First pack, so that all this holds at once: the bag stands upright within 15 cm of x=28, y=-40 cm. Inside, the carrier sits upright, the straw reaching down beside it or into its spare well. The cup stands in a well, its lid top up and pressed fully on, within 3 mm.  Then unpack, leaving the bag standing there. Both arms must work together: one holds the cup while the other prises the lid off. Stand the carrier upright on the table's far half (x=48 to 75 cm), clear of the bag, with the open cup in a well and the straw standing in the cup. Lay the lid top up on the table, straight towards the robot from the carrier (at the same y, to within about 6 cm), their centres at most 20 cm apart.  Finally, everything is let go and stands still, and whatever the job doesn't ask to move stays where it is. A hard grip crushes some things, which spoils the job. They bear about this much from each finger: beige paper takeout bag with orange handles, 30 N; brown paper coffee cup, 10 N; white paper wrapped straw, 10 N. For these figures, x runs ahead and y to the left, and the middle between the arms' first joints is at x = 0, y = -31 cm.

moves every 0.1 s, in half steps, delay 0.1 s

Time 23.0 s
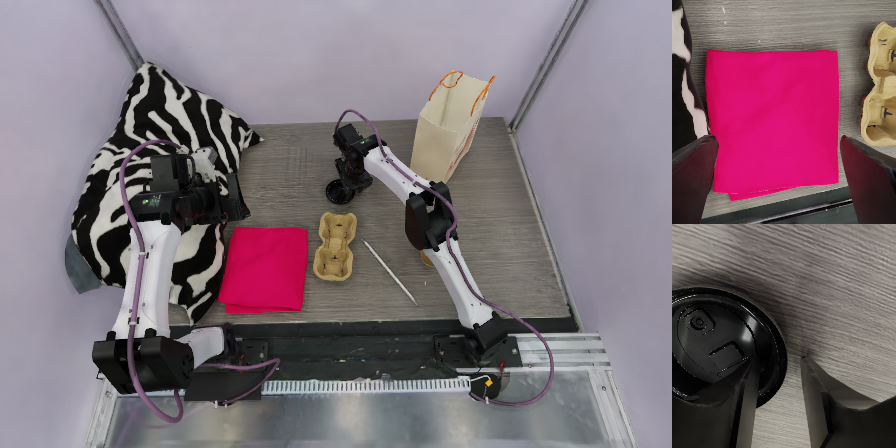C560 R506737414486592536593500536030 L433684362524575561597475493088

R503496500
R503496500
R503496500
R503496500
R503496500
R503496500
R503496500
R503496500500502500492
R503496500500502500492
R503496500500502500484
R501498499500502500486
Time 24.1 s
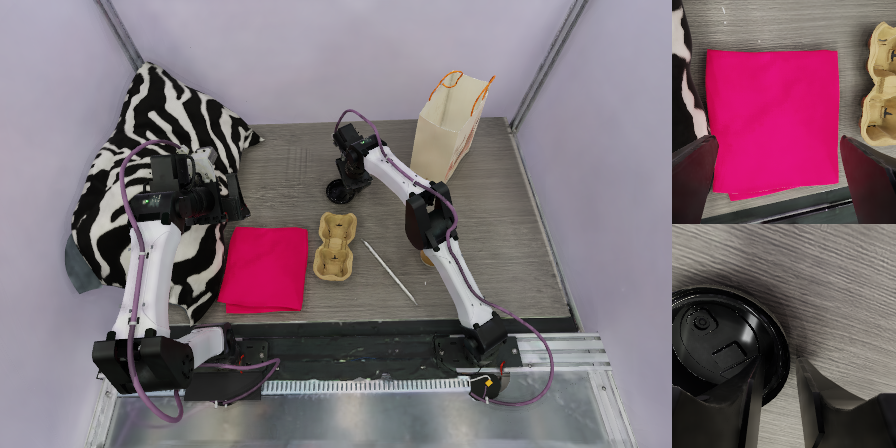C560 R506737415486592536593500537022 L433684362524575561597475493088

R501498499500500500487
R501498499500500500491
R500498497500500500491
R500498497500500500495
R500498497500500500495
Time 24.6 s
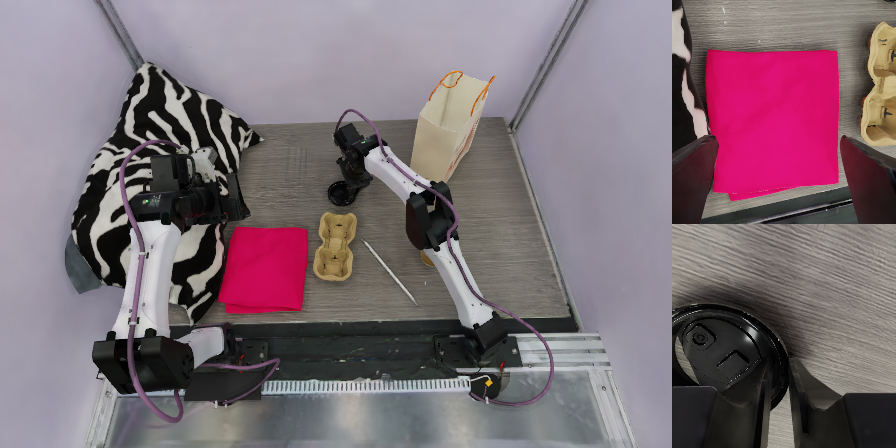C560 R507737415486592536593500536012 L433684362524575561597475493088

R499498499500500500495
hold
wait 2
R499474499 L526488498489502488500
R499450499 L550476498480502475500
R500428494511498512490 L574464498471504465500
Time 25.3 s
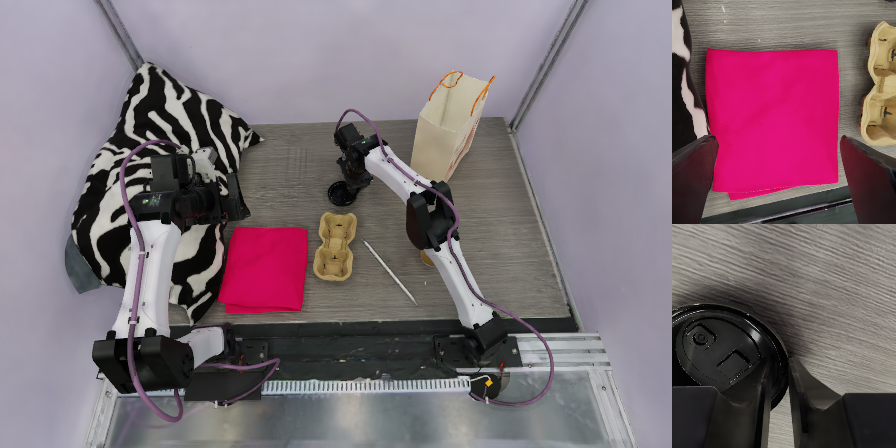C560 R507736414486592536593500536011 L434684362524576560596474494088

R498418491521496524490 L592454495468506456500
R500424473528494534490 L600452485466506453500
R484396488543494548490 L600452480463504450500
R467378500555492558490 L600452477460504450500
R459376499558492561490 L602452475459504448500
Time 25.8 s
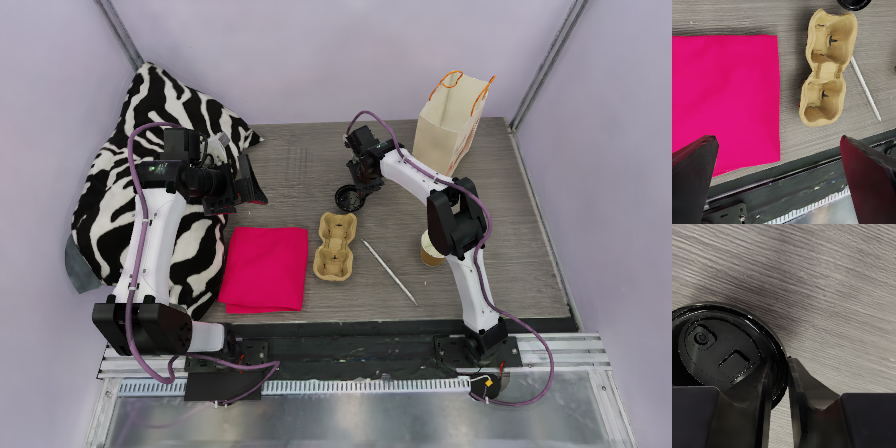C560 R513726404479589540593505537011 L447677364542578546589454498088

R458408511546492550490 L576462477469504460500
R460416504541492549490 L575460475469504460500
R463418495541494549490 L575456475469504460500
R472438487532494541490 L566456481473504465500
R473416479536494543490 L573456482472506463500
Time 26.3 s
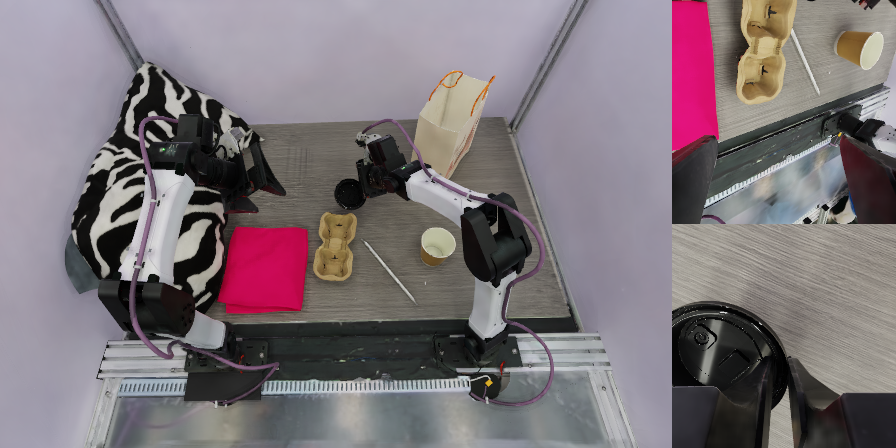C560 R512714398459572557589517542011 L460672363558575532577437507088

R467394484541492549490 L576454480469506460500
R471414483536494543490 L567456482473506465500
R472408474537492544490 L573454482471506462500
R470402473540492547490 L576450483469506460500
R472420474533490540490 L566454484473506465500
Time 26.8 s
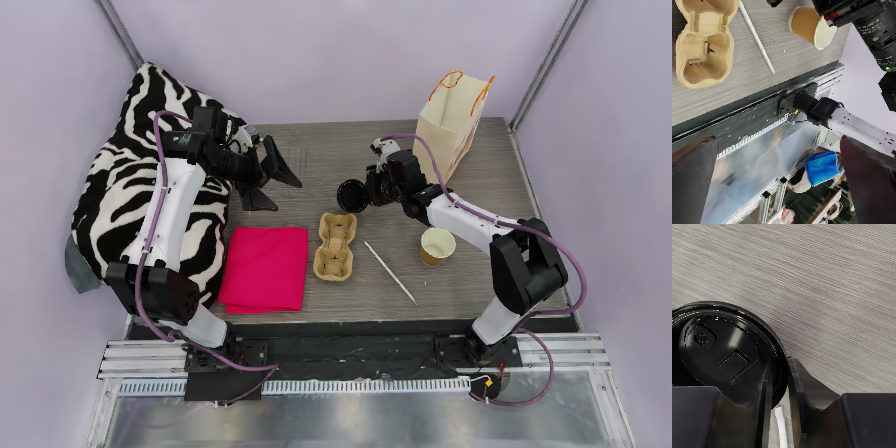C560 R513704390447553567585526546011 L471668363571568521566426516088

R472410466536490543490 L572448484472506460500
R472398466540488547490 L574444487471506459500
R473418467533490540490 L564446491478504463500
R474408459536488543490 L571444492475506460500
R471394459539488546490 L574440492474506456500
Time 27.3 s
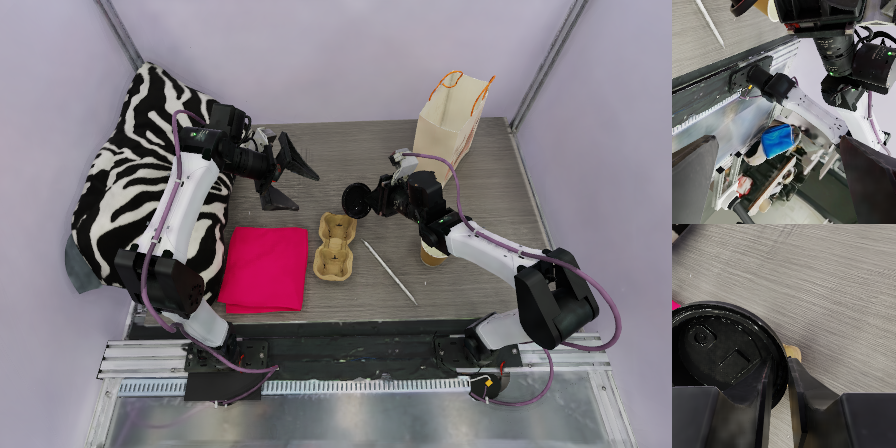C560 R515694382439531573579533552011 L482663362581557511553420529088

R474414462532488538490 L564446493476506462500
R477406456535486541490 L544462492483506472500
R477398454540486545490 L523478493488506481500
R478420458532488538490 L513488494491504487500
R480410451536486540490 L510492491492506491500
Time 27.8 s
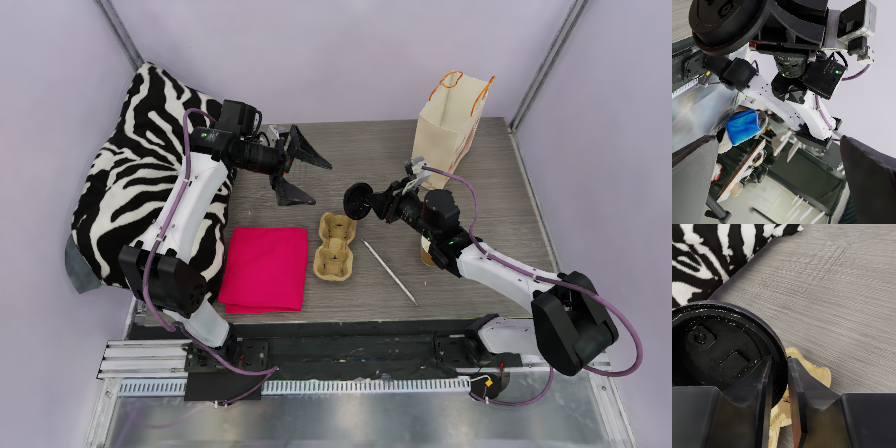C560 R514684374434507574571538559011 L489656362589546507541416535088

R481396449540488545490 L508492490493506493500
R487412458534488537490 L508492490495506494500
R488410454534490537490 L506494492496504496500
R492410459534490537490 L505496493
R492418456531490537490 L502496496
